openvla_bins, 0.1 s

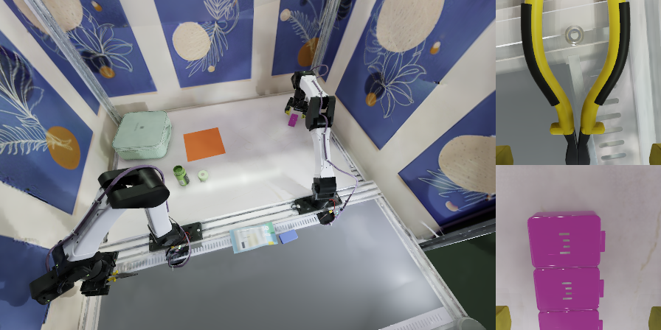R 271 -283 1128, 6 49 87, 93 30 -23, 67. L -470 370 673, -20 56 81, -8 -83 55, 67. Camera 813, 1 -56 -83

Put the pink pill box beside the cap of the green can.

128 129 130 127 128 128 187 127 130 129 128 128 128 184
